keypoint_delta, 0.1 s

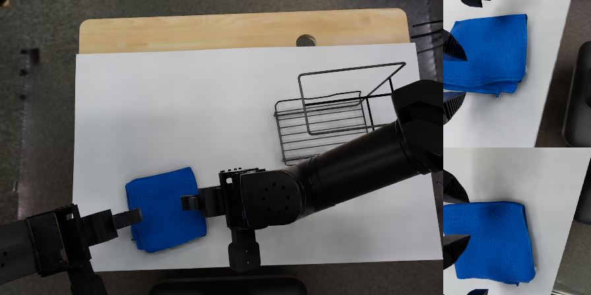R -51 936 82, -43 90 8, -89 -40 -21, 39. L -192 935 45, 37 90 23, -89 41 -21, 39. Camera 990, 0 98 20, 100 0 0

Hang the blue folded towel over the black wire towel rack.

R501506500504502501496499499 L499507499496501498504498500
